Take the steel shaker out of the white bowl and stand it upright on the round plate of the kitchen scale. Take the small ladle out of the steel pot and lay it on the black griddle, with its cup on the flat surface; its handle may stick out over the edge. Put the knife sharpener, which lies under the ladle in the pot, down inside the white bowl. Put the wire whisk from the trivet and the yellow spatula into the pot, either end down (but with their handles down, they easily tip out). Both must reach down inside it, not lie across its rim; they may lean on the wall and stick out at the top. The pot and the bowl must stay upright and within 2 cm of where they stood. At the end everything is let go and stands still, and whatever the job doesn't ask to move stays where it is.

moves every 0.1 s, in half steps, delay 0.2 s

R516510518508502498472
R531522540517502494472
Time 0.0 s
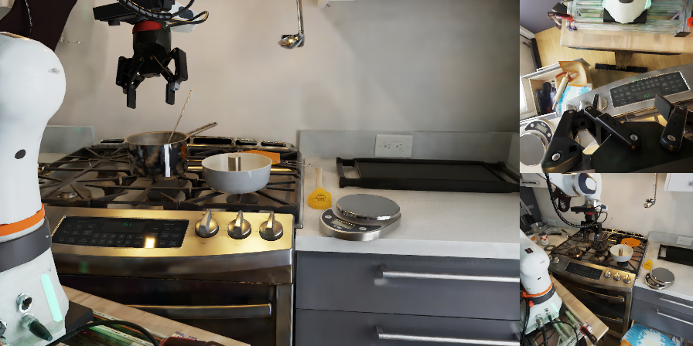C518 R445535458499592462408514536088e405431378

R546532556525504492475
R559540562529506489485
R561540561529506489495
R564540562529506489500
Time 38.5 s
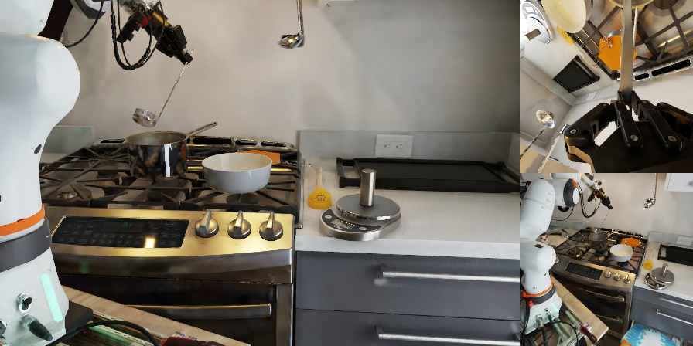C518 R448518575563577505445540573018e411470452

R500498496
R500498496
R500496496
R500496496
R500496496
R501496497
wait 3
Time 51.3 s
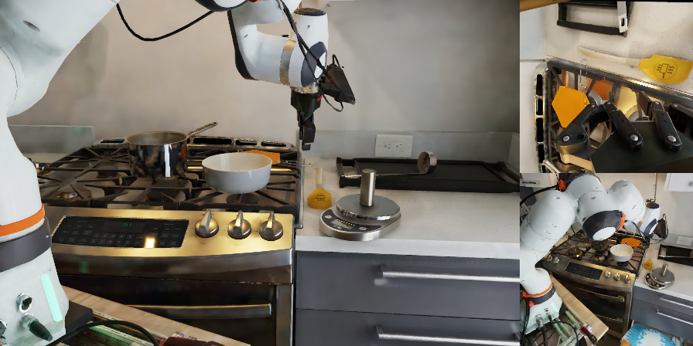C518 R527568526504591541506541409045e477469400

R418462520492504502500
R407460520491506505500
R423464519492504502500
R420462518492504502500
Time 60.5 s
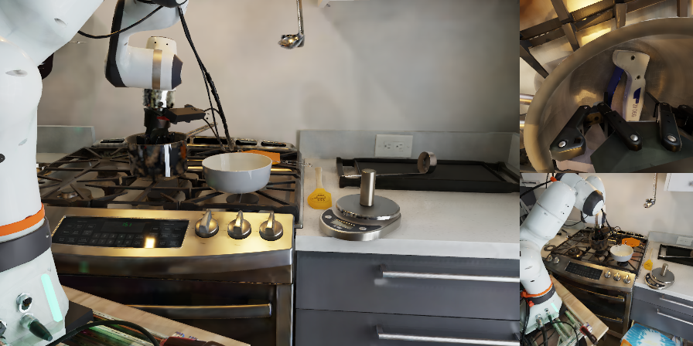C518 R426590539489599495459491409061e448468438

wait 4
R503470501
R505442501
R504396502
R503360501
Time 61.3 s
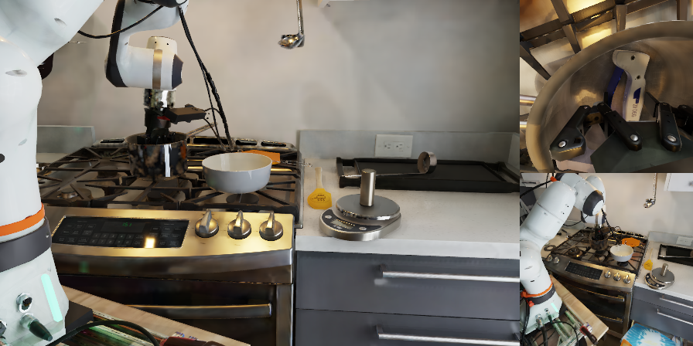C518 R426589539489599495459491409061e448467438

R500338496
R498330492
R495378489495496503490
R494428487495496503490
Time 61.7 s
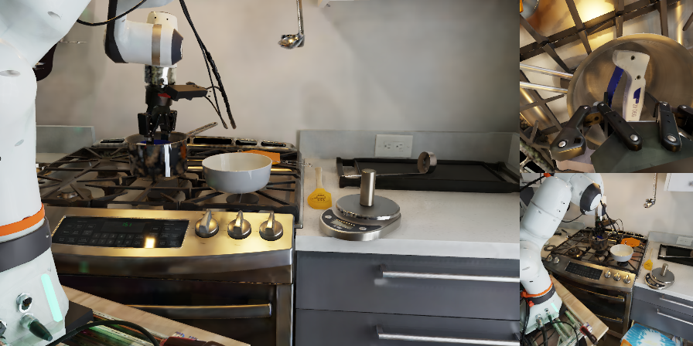C518 R428572541490599497457493410061e447461433

R492470486496496505490
R488492488495496508490
R488496488495496508490
R488496488495494508490
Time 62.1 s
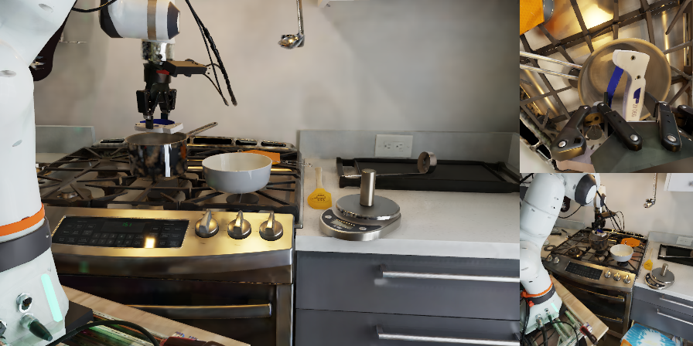C518 R429560541492600497457494410061e444455430

R490494492497496507490
R493494497
R496494500
R498496501
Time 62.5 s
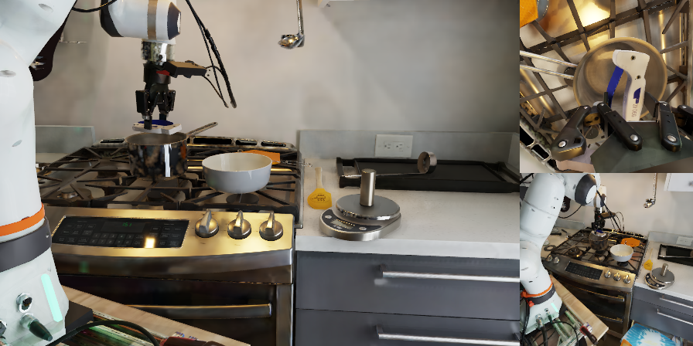C518 R428560540489599495458491410061e444455430

R498496501
hold
hold
hold
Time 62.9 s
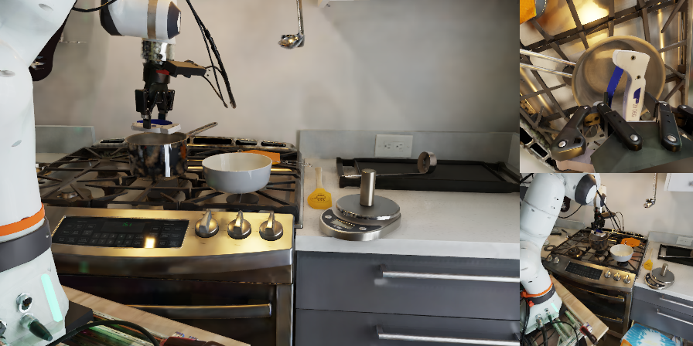C518 R427560539488599495459491409061e444455429

hold
R525486492497498499490
R550472481496496500490
R561466477496496500490
R573460474495496499490
R576456470495494499490
R576454467495494499490
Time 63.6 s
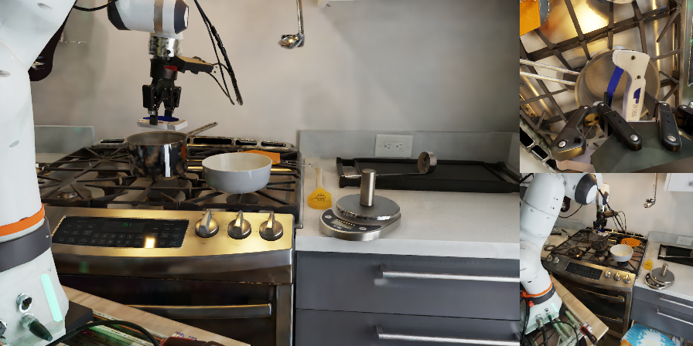C518 R433557537488599492460488409061e446455428

R555464476496496498490
R557466474496496498490
R559466471496494498490
R571460466495494499490
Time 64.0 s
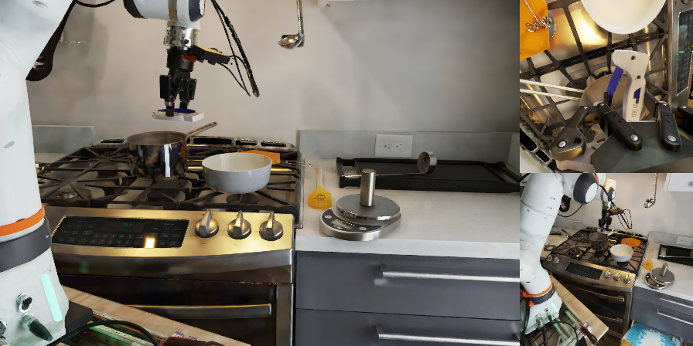C518 R445551533488599489462486408061e447453424

R559468473
R562468474
R565468472496496498490
R573466467496496498490
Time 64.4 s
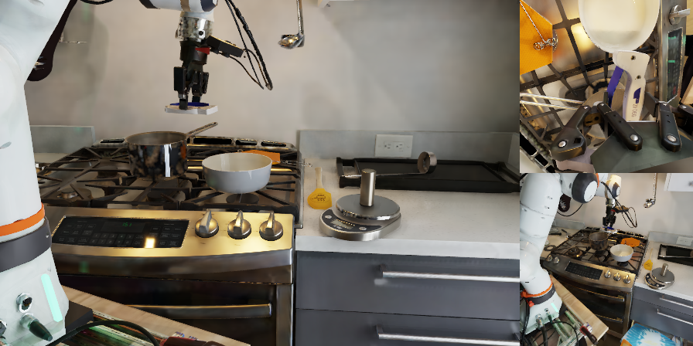C518 R454546529488598487465483408061e448452422

R560472475
R565474472496496498490
R568476470
R580474465496496498490
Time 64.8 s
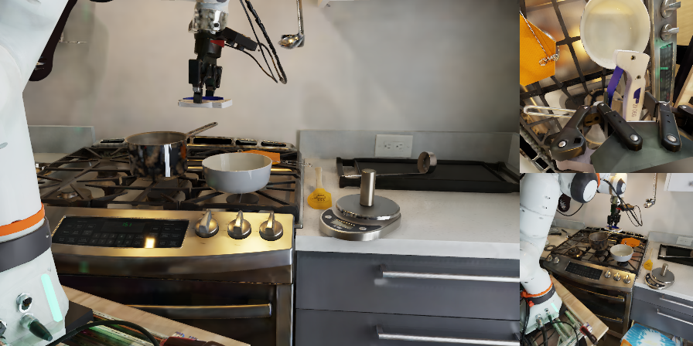C518 R464542525488598485467482408061e450452419

R568480473
R573490470
R578500466
R588504460e501496490
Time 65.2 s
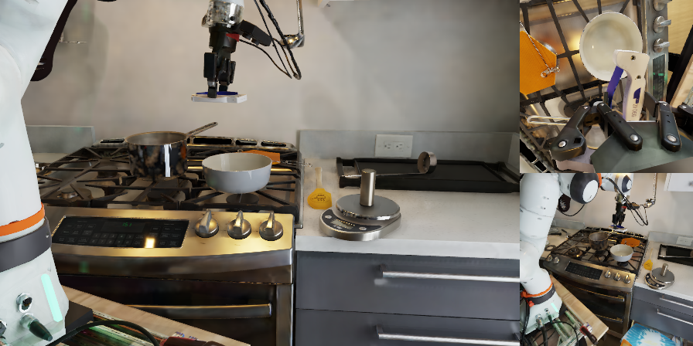C518 R473538520488598483468480407061e451451417

R572506468e499496494
R551530471501504495490
R530556477507506496490
R523578476509508495490
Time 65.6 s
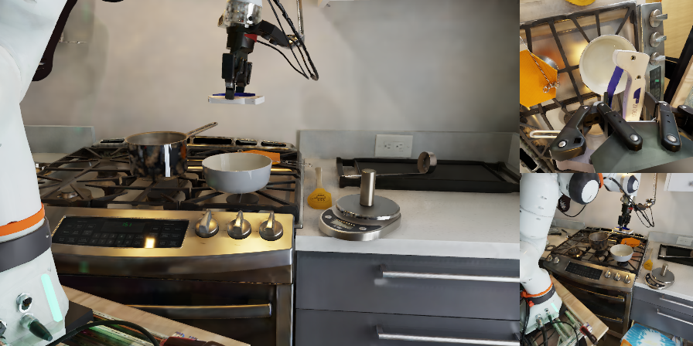C518 R484539515488598483469480407061e453452416

R510594478511510495490
R497602480511512495490
R486602485513512494490
R483602487510512494490
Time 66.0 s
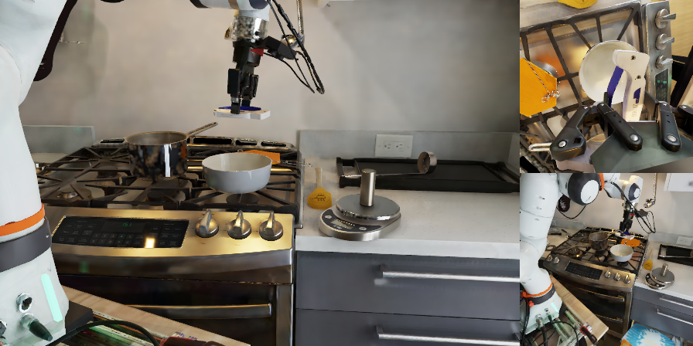C518 R486549513487598487466483408061e455452414

R481602488509512492490
R485592491507512493490
R493594493506510494490
R501596497505508492490
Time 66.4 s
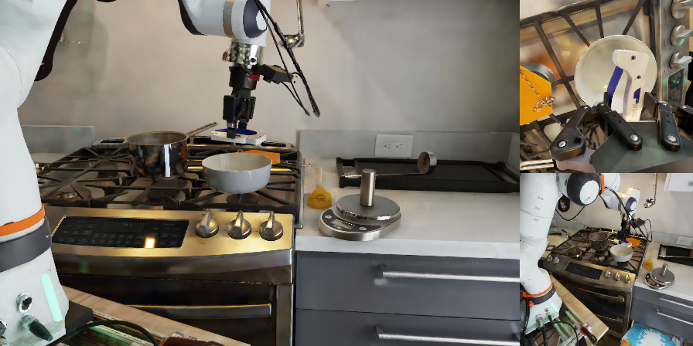C518 R483563512486599492463487408061e456452412

R504588502503506493490
R503584505503504493490
R502576508503504493490
R505568509502504492490
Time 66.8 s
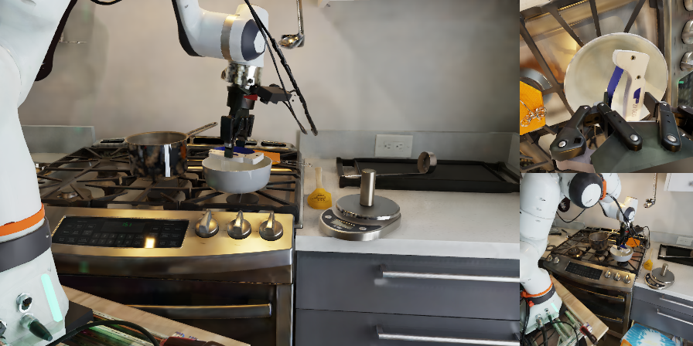C518 R482574510486599494461488409061e458454413

R505560509500504493490
R505550509500504493490
R504544510502502492490e503516520
R506538510502502492490
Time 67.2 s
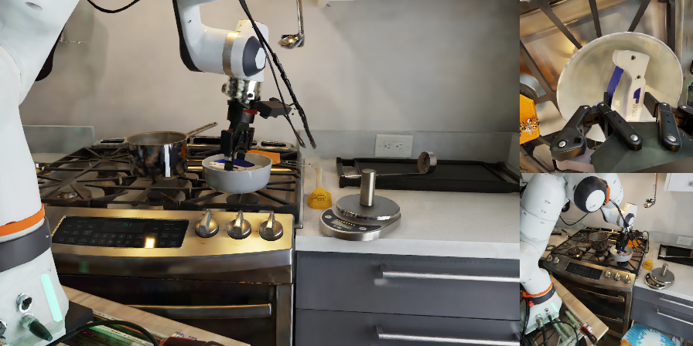C518 R482582510485599494460488409061e461457415

R506538510502502492490
R505536509503502493490
R505538509503502493490
R505534509503502493490
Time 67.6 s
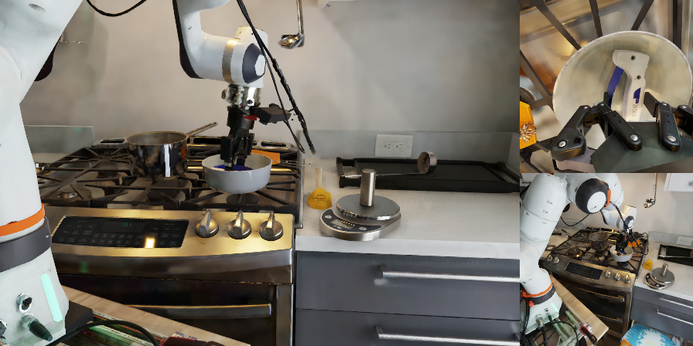C518 R482585510486599494460488409061e461459416

R505528509500502493490
R504524507500502493490
R505520509500502493490
R505518509502502492490
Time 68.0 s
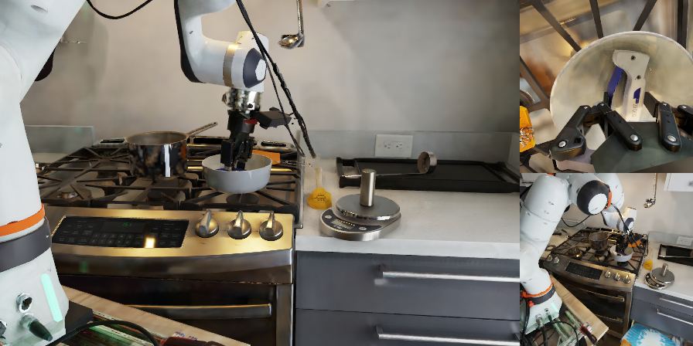C518 R482587510485599494460489409061e462460417

R505518509502502492490
R502516508501502495490
R500512504
R501506502
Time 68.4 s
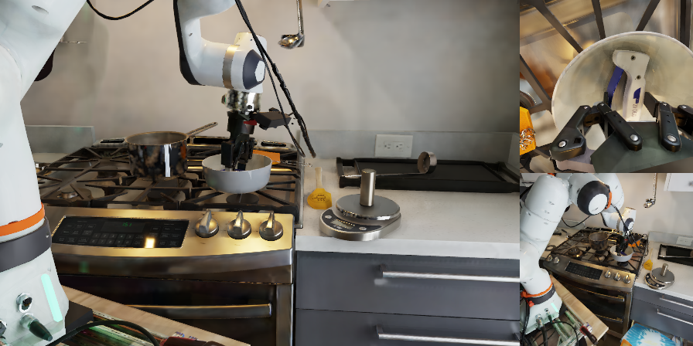C518 R483588511488599494459490409061e462460417

hold
hold
hold
hold
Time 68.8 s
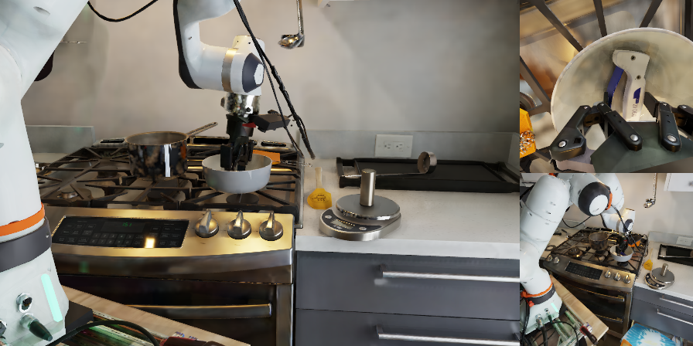C518 R483590511489599495459490409061e462461418

R502498499500500500515
R502498499500500500515
R502498499500500500515
R502498499500500500509
hold
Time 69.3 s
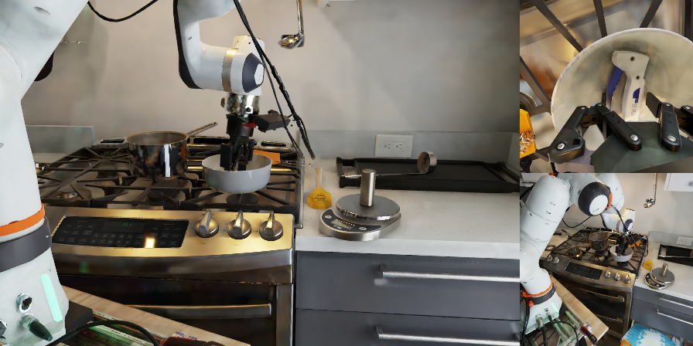C518 R483590511489599495459490409071e462461418

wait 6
R499466498
R497436499
R502390499500502500500
R501356495498504501500
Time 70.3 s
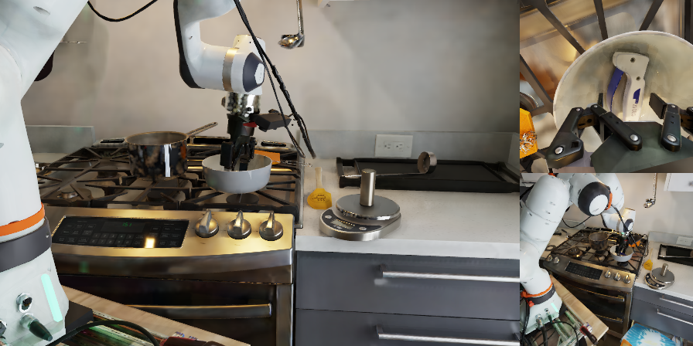C518 R483589512489599495458491410076e461460417

R523362500500520500500
R545382505500532500500
R561424512503544501500
R569458517504552502500
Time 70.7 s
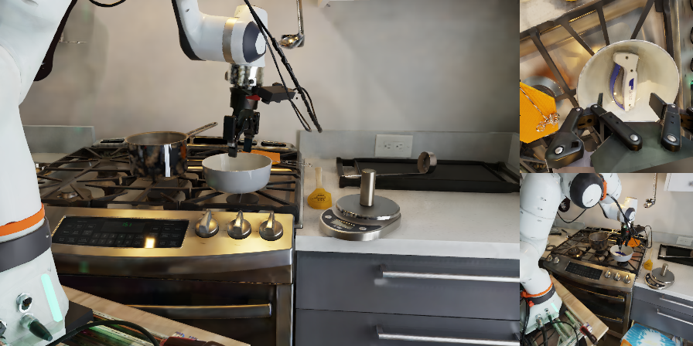C518 R487571514492600497453494412076e457454414

R572486522505556504500
R572502526505558504500
R572516538507558507500
R571526548509556506500
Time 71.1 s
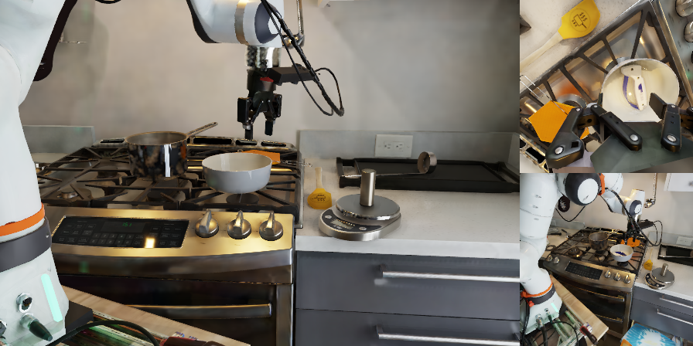C518 R500562515495600502433498426076e456453413

R573538554511556507500
R574544556512558509500
R574550556512558509500
R574554556513556511500
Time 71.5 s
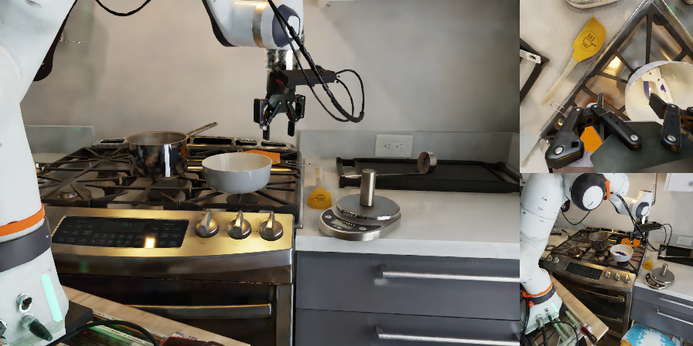C518 R513564518497600506415501448076e460457415

R550544547511540510500
R550546547511540510500
R555550548512544509500
R545542543510536508500
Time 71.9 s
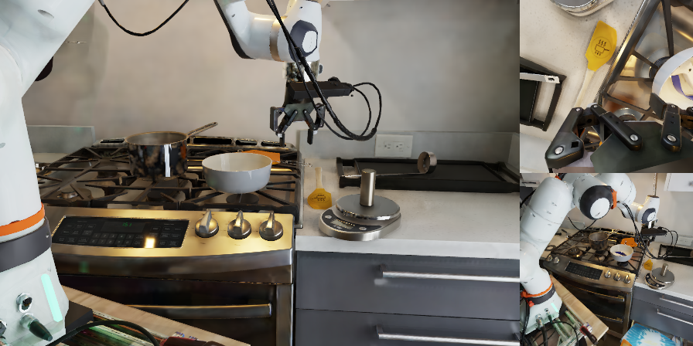C518 R523570522498599512404501471076e465465419

R548548544510536508500
R546548545510536508500
R546548545510536508500
R532540537510526508500
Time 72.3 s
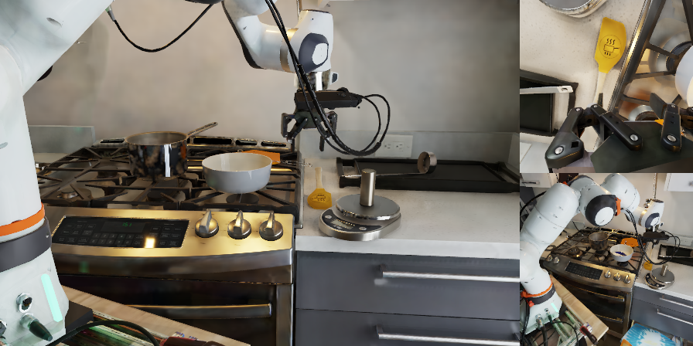C518 R531575526499599516401501489076e468471422

R528536534509522506500
R524534532507520507500
R522532529507520507500
R519530528507518507500
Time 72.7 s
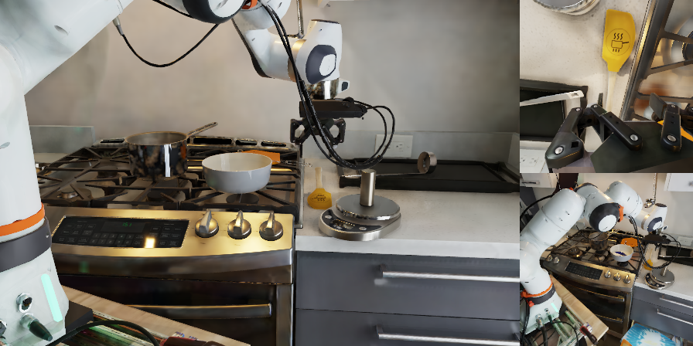C518 R537580529500598519400499501076e471477424

R516528526506516506500
R515526524506514506500
R513526525506514506500
R512526523506512506500
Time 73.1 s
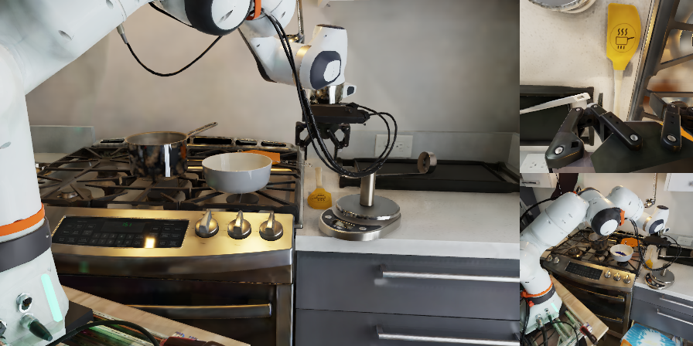C518 R540582530500598521400498509076e472481425

R511526522503512505500
R505522520503508505500
R502518518503506505500
R498516515503504505500
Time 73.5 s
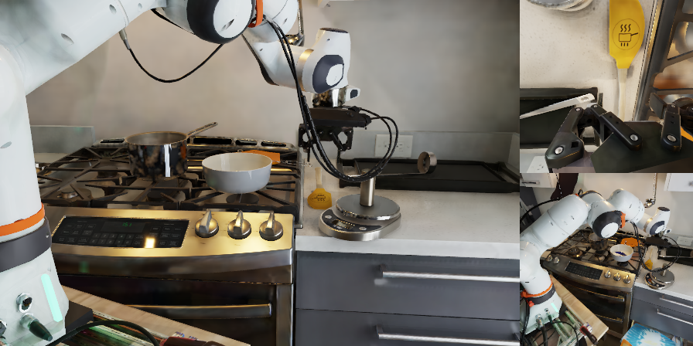C518 R543584531500597522401497514076e472484426

R497514514502504503500
R496514512502504503500
R496514512
R496512509
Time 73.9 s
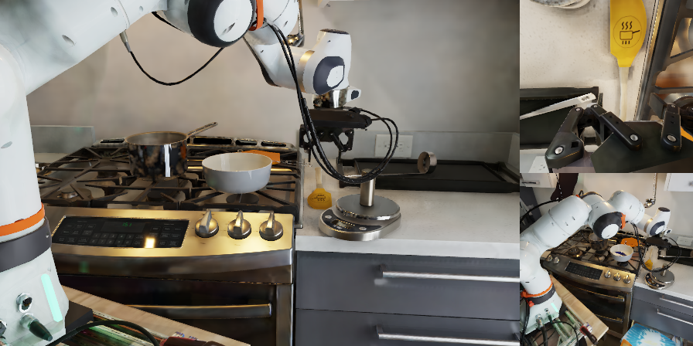C518 R543584532500597523401497515076e473485427

R500510507
R502504503
hold
hold
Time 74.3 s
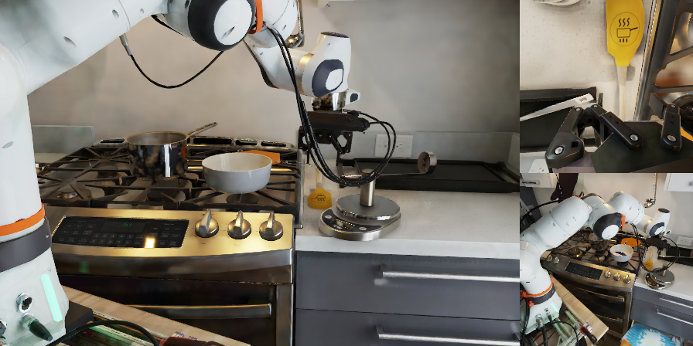C518 R542586533499597524401495516076e472486428

hold
hold
hold
hold
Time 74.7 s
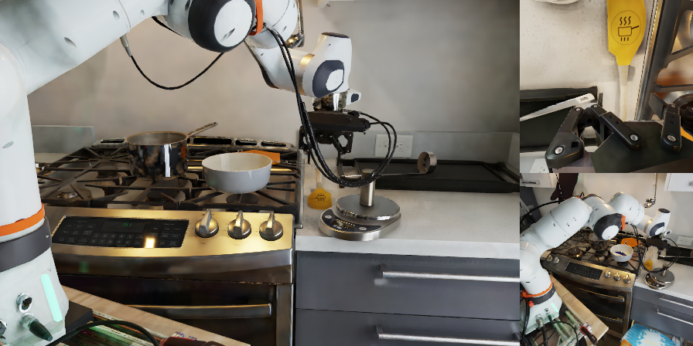C518 R543586534499597524401495516076e472487428

R492526495502494503464
R489546493506490506464
R489550493506490506467
R490552495506490506478
R490546499505490504487
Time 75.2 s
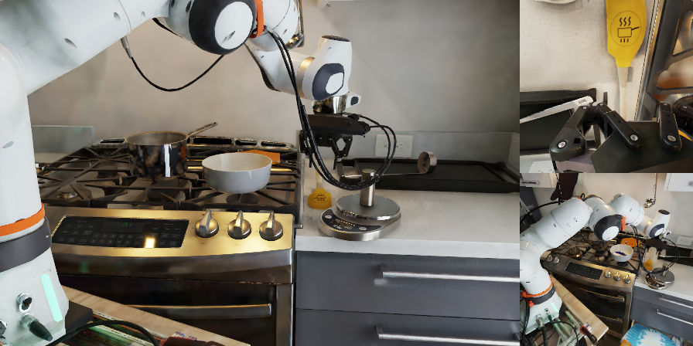C518 R542589533498597524401494515057e473488428

R489538505505490504500
R491526508507492503500
R495520510507492503500
R496516509505494501500
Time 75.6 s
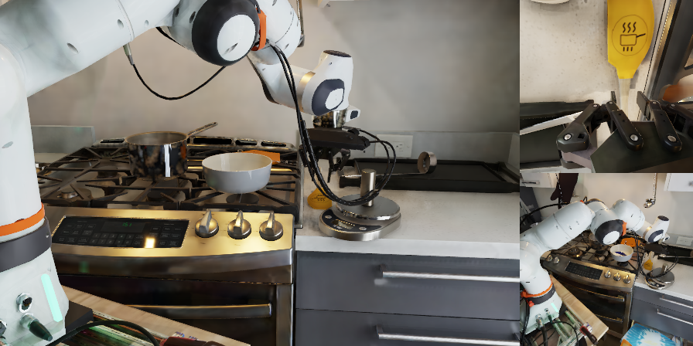C518 R541597533496597525401493513040e474492428

R497516511504494502500
R497516511504494502500
R498516513504494502500
R498516513503494501500
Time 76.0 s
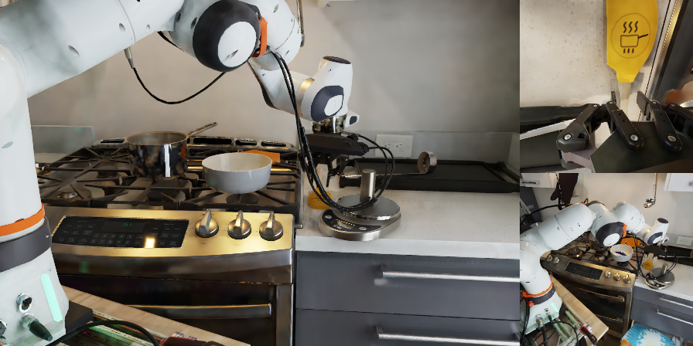C518 R541600533496597525401492513040e474494429

R497512511503494501500
R499506510503494501500
R500502507503494501500
R501498506503494501500
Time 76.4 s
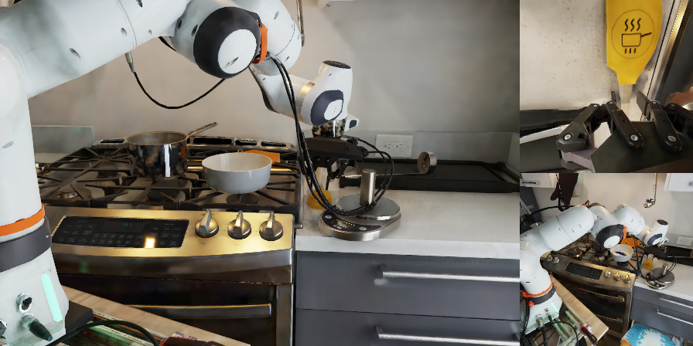C518 R540602534495597526401492513040e475496429

R499498505503494501500
R498498504503494501500
R498500504
hold
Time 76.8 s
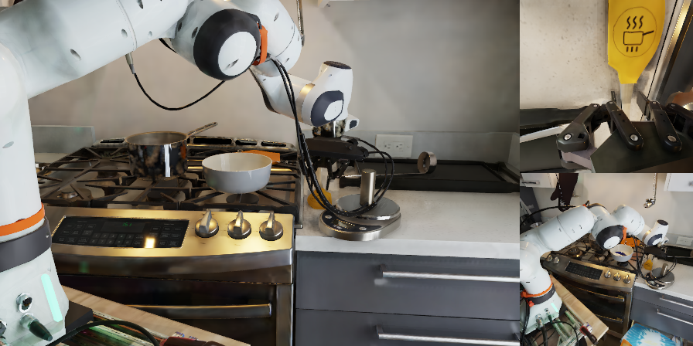C518 R541602534495596526401492512040e475497429

hold
hold
hold
hold
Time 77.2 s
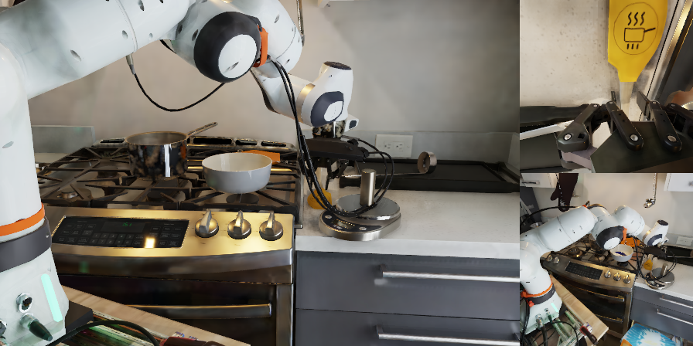C518 R541602535495596527401492510040e475497429

hold
hold
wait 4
R499498498499500498460
R499498498499500498460
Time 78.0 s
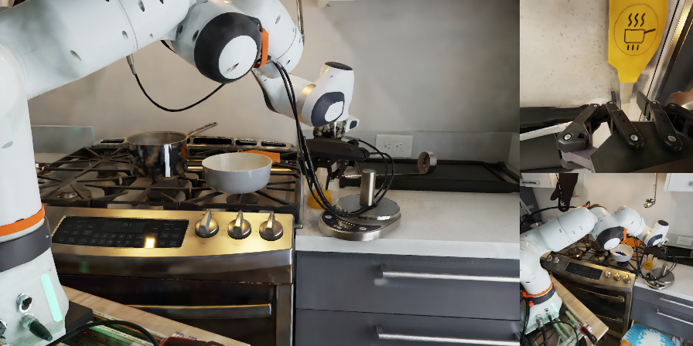C518 R540602535494596527401491510039e475498429

R499498498499500498463
R499498498499500498474
R499498498499500498481
R499498498499500498481
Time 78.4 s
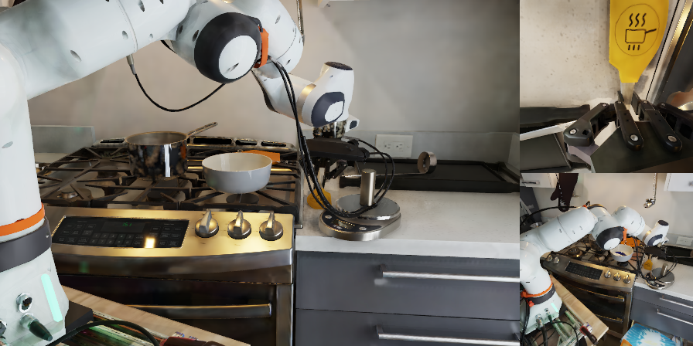C518 R540602535494596527401491510019e475498429

R499498498499500498481
hold
hold
hold
hold
